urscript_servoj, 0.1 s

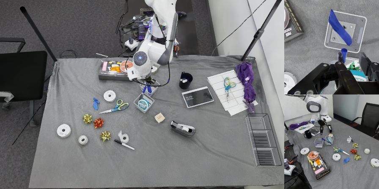R joints 18 21 -34 -117 17 121 6, 521 -117 190, -19 11 -98, 54 84 -1, 34. Camera 1221 -157 1392, -45 1 -89, 1 100 0
servoj([0.3199, 0.3634, -0.5943, -2.0440, 0.2917, 2.1173, 0.1012])
rq_move(157)

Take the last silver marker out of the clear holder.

servoj([0.2280, 0.5299, -0.5542, -1.8941, 0.3783, 2.0503, 0.0098])
rq_move(158)
